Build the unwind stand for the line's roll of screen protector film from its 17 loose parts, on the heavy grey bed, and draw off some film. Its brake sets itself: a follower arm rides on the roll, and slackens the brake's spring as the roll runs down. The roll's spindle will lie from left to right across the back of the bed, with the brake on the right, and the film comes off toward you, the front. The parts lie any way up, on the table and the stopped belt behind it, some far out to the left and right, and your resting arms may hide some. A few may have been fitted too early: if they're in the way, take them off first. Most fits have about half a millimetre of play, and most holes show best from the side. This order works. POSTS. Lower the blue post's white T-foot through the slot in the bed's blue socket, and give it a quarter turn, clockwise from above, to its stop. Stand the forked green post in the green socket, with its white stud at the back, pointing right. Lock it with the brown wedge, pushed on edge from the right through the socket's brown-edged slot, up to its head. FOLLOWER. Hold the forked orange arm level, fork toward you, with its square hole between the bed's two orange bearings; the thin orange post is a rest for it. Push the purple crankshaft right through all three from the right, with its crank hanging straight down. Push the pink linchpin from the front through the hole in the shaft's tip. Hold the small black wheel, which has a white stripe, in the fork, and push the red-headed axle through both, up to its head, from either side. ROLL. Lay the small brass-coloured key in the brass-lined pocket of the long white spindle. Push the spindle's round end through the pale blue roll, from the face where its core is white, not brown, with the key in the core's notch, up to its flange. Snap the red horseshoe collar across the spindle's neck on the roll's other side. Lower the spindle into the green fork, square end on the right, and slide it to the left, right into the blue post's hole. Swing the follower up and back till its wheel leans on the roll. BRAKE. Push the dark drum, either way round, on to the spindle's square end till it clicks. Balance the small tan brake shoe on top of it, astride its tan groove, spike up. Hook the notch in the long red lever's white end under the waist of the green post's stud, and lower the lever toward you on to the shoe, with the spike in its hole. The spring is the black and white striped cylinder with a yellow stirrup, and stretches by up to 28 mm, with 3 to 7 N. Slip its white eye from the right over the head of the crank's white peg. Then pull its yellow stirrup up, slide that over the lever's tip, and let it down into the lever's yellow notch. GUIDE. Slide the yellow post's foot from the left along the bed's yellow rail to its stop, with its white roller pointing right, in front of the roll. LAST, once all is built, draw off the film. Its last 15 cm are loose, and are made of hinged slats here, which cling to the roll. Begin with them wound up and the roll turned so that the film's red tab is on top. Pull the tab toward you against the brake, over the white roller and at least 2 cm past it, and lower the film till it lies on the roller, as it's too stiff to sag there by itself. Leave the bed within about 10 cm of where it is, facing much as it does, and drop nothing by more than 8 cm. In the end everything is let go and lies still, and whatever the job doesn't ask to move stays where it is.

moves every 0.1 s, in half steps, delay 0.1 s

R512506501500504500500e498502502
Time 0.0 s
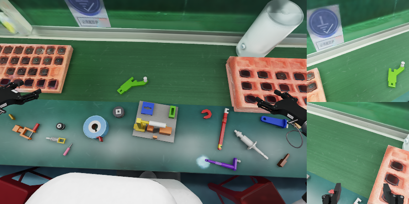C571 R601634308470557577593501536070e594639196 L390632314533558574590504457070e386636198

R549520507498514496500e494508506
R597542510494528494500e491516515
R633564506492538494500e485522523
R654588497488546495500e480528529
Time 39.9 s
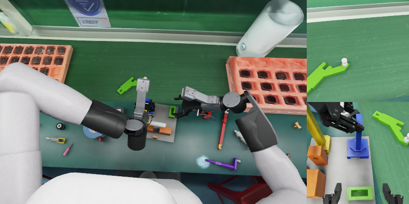C571 R524681312428568515521501598069e602633228 L493677318510573567599499486030e424585291

L500506502
L500506502
L500506502
L500506502
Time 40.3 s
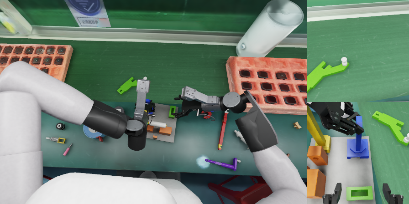C571 R524681312428568515521501598069e602633228 L493678318510573567599499485030e426584291

L500506502
L502506502
L502506502
L500506502
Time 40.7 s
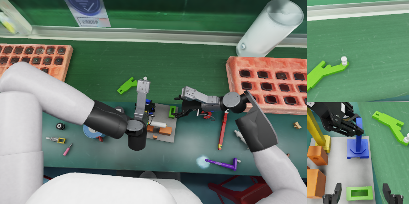C571 R524681312428568515521501598069e602633228 L493679318510573567599500486030e426585291

L500506500498502502490
L500500500500500500490
hold
hold
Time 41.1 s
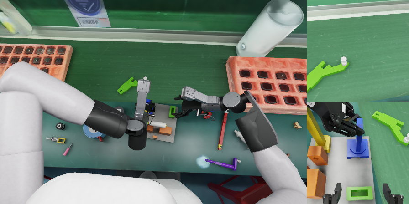C571 R524681312428568515521501598069e602633228 L493679318510573567599500485030e426585291

hold
hold
L500502498
L500504498502502500490
L500506498
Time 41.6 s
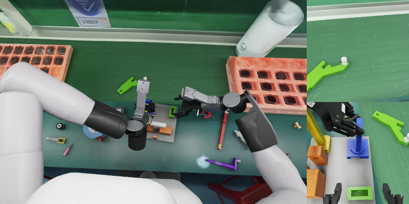C571 R524681312428568515521501598069e602633228 L493679318510573568599499485030e426585291

L498506496
L500500500
hold
hold
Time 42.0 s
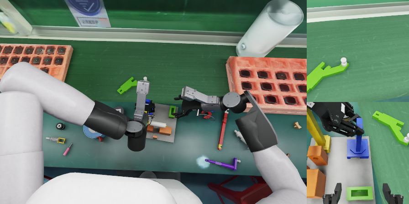C571 R524681312428568515521501598069e602633228 L493679318511572568599499485030e426585291

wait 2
L500502500
L500504500
L500506500
L500506498
L498508496496500500490
L500500500500500500490
hold
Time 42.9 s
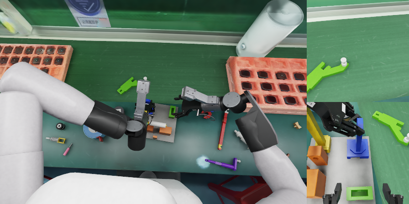C571 R524681312428568515521501598069e602633228 L493679318511573568599499485030e426585291

hold
hold
hold
L500500500500516500490
L502500500500530500490
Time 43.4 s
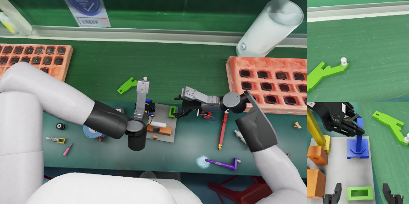C571 R524681312428568515521501598069e602633228 L494679318512573568599499483030e426585291

L500500498500536500490
L500500500500500500490
L500500500500500500490
L506500500500508500490
